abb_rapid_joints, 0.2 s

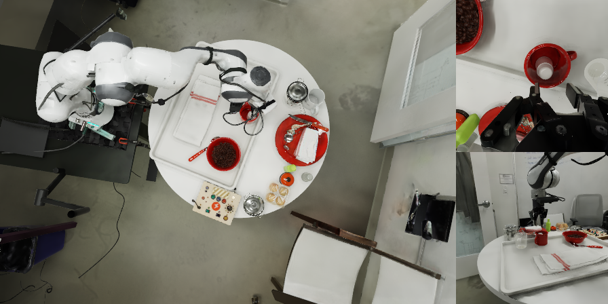R joints 8 46 2 -79 -4 126 9, 737 105 144, 4 -4 -100, -5 100 -4, 43. Camera 675 -247 1351, -2 11 -99, 99 15 0
MoveAbsJ [7.6,45.8,1.6,-78.9,-4.4,126.3,9.3], vmax, fine, tool0;
g_MoveTo 43.2;

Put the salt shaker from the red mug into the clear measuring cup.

MoveAbsJ [6.0,46.1,3.1,-78.5,-2.6,124.8,6.7], vmax, fine, tool0;
g_MoveTo 42.5;
